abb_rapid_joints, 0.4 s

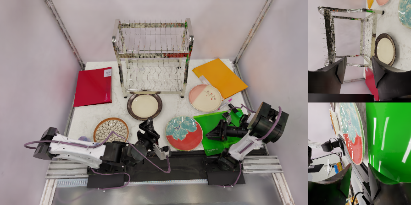R joints -39 99 31 -56 -58 -43, 151 -254 52, 30 85 -43, -5 -44 -90, 35. L joints -97 49 32 -3 -57 62, 133 63 254, 77 -60 -20, -27 -2 -96, 55. Camera -185 47 970, 52 0 -85, -2 -100 -1
T_ROB_R: MoveAbsJ [-39.1,98.8,31.3,-56.1,-58.4,-43.4], vmax, fine, tool0;
T_ROB_R: g_MoveTo 35.4;
T_ROB_L: MoveAbsJ [-97.0,49.3,31.9,-2.9,-57.5,62.3], vmax, fine, tool0;
T_ROB_L: g_MoveTo 55.4;

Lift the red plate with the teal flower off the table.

T_ROB_R: MoveAbsJ [-31.0,94.1,25.3,-34.4,-62.7,-23.0], vmax, fine, tool0;
T_ROB_R: g_MoveTo 35.1;
T_ROB_L: g_MoveTo 55.6;
